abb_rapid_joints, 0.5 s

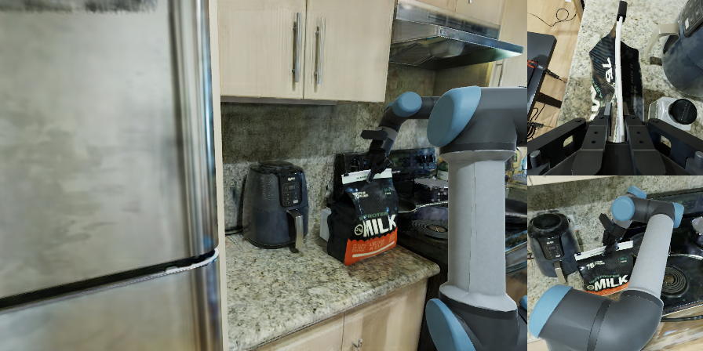R joints -210 -75 70 -64 -68 -135, 558 -63 303, -10 49 -87, 98 18 -1, 10. Camera -156 649 516, 90 -37 -22, -38 -93 0
MoveAbsJ [-210.3,-74.7,69.8,-64.2,-67.9,-134.5], vmax, fine, tool0;
g_MoveTo 10.1;

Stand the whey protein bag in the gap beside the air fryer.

MoveAbsJ [-210.3,-75.0,70.0,-64.3,-67.9,-134.4], vmax, fine, tool0;
g_MoveTo 0.0;
